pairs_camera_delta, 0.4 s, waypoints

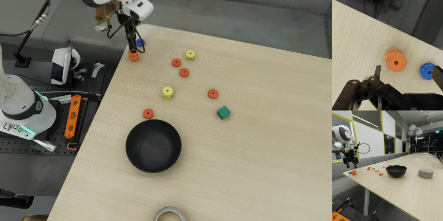R -129 -257 880, -3 46 88, -16 -88 45, 77. Camera 731, 0 -46 -89

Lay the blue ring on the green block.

position x=+18 y=-52 z=+42 rotation rx=+0.7 ry=-9.4 rz=-21.5 grip=+7
